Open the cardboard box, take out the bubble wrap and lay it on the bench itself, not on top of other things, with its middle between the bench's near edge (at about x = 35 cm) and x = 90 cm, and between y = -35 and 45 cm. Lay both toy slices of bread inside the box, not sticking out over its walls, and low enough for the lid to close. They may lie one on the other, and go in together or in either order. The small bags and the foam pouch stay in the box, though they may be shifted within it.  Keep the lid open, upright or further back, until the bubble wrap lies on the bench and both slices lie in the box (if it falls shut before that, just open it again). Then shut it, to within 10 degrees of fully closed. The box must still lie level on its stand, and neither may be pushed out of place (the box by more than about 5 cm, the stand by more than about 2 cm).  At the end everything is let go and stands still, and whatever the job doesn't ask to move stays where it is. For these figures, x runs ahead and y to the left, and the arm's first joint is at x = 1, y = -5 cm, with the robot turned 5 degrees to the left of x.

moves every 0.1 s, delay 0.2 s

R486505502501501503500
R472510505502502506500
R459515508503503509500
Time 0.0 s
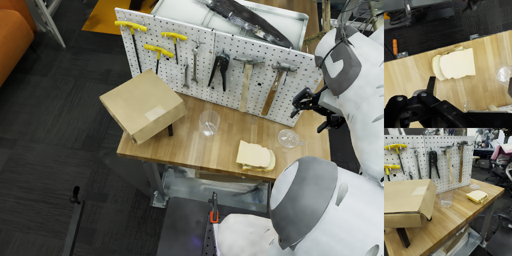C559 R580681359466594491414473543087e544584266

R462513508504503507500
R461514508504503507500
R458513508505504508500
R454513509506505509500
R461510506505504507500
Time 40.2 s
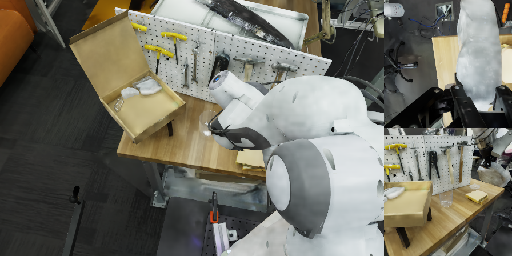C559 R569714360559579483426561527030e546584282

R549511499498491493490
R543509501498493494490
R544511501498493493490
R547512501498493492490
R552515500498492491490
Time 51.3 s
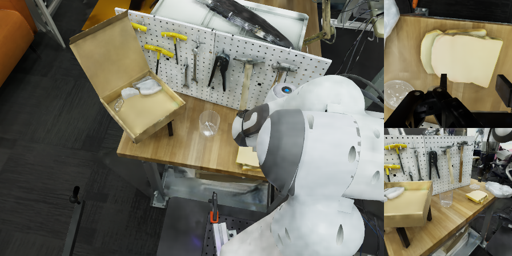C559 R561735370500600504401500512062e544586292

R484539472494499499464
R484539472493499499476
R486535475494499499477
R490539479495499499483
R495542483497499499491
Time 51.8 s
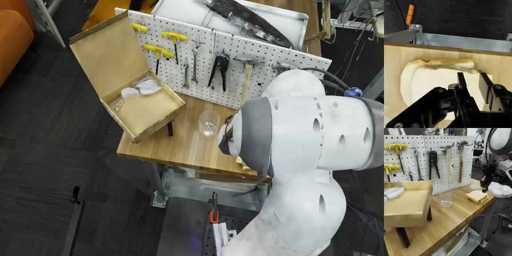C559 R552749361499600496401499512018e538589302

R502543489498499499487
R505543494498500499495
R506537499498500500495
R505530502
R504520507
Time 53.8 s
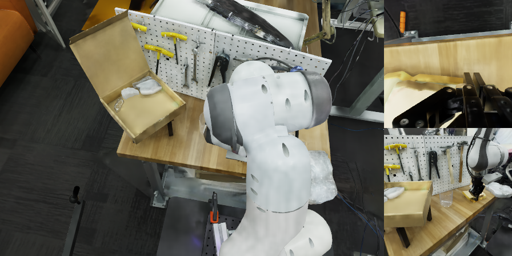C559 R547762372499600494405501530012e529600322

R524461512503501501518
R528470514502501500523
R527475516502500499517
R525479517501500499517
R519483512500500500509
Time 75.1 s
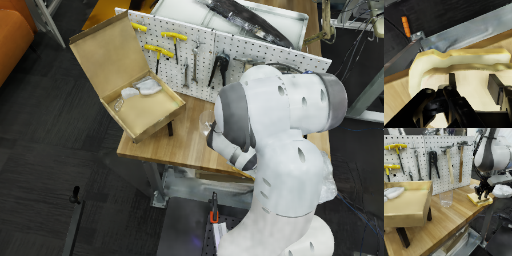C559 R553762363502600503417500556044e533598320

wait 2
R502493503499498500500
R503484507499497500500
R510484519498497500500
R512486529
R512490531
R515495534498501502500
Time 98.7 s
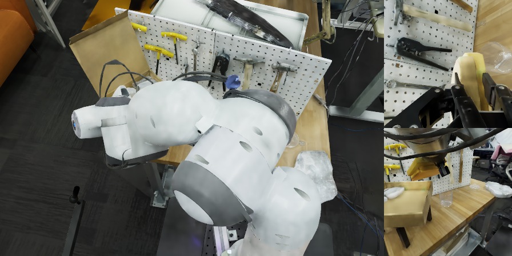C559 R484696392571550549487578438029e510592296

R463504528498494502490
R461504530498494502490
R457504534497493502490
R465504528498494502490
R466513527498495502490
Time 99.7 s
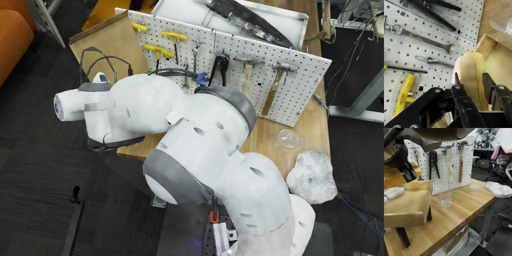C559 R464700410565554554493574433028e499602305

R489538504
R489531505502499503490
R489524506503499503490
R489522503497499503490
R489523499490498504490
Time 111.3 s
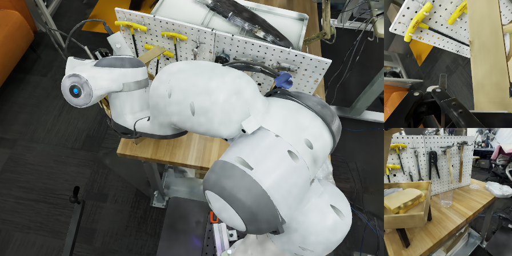C559 R440668410504563577546568442067e523587290

R533530474503501500511
R532532476502500500507
R530534477502500500507
R528530480503500500506
R526532481
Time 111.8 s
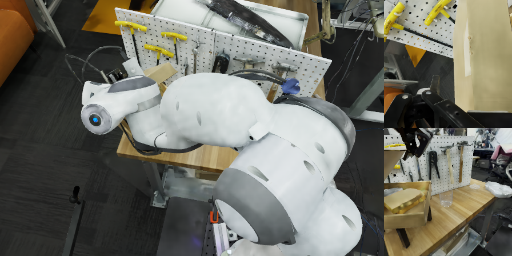C559 R448682401505563578546568442083e525586287

R524535483
R519528486
R517532488
R514535490
R512537492
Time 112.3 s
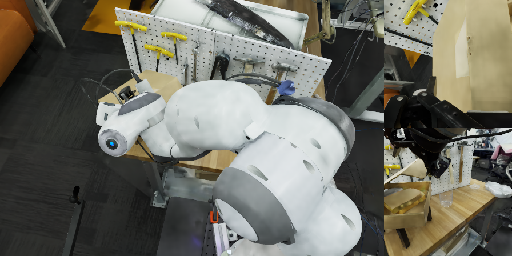C559 R455695395505562578546568443087e525586288

R511538494
R509536496
R508533498
R507530499
R506527501503500500500
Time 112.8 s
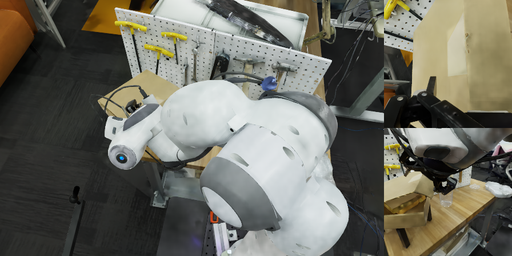C559 R457709392505563577546568442087e521588292

R507524501504500500500
R507521501504500500500
R512515494504500500500
R518510488505500500500
R525494480505500499500
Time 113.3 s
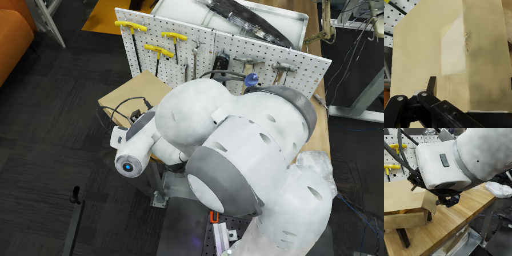C559 R458720390505564576545567441087e517590297

R531480473505500499500
R532468473505500500500
R532460474506500501500
R529463478505501500500
R525471481504501500500
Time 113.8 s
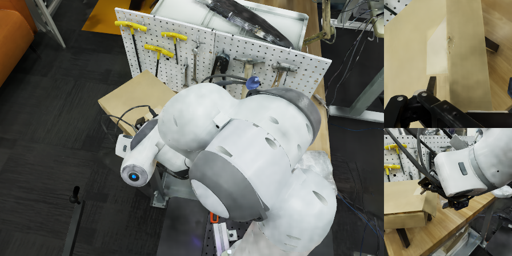C559 R463721384505564576546567441087e519589294

R520480486503501499500
R516488491503500499500
R513492494
R512493495
R511493496
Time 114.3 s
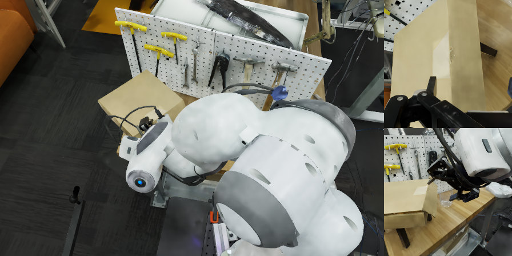C559 R467714379504563578544569442087e526586286

R511493496
R510492497
R508492498
R505494499
R502496501
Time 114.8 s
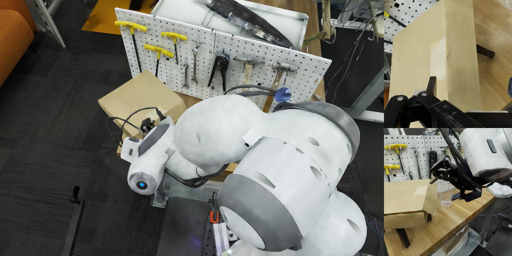C559 R469714378505562578545569443087e527585285

R500499501
R499501502
R499502502
R498503502
R498503502
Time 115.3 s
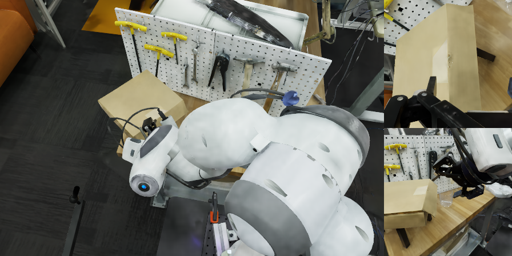C559 R470712378505561579545569444087e529585283

R498503502
R498503502
R499503502
R499503501
R499503501
R498503501
R498502501
R498501502
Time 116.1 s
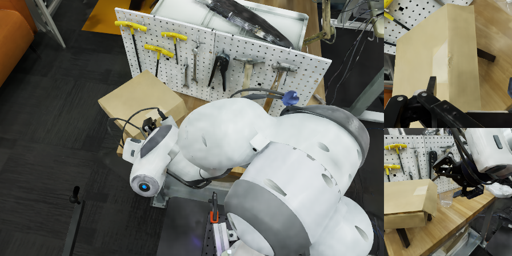C559 R470712378505561579546569444087e529585283

R498500502
R498500501
hold
hold
hold
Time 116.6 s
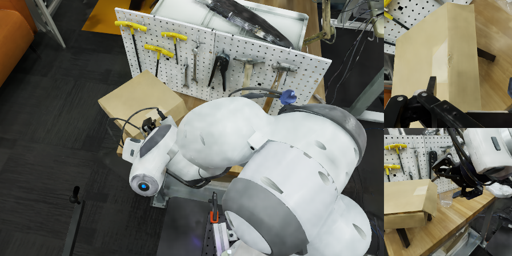C559 R470712378505561579546569444087e528585284

hold
hold
hold
hold
hold
hold
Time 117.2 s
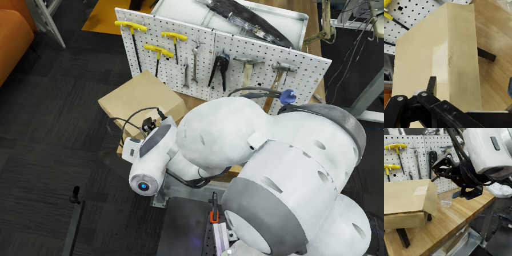C559 R470712378505561579545569444087e528585284

hold
hold
hold
hold
hold
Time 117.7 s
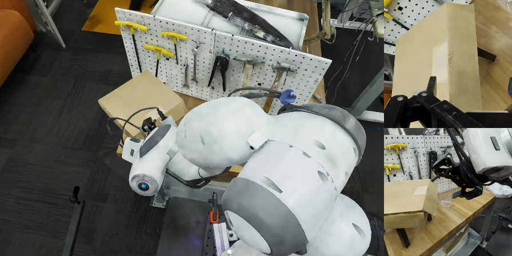C559 R470712378505561579545569444087e528585284

done
